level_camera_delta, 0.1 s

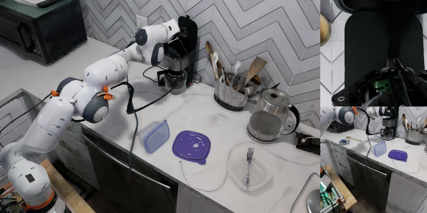R 128 717 1283, 60 31 73, -77 -1 64, 0. Camera 1055, 0 70 71, 100 0 0

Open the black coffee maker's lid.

R511494500500500498501
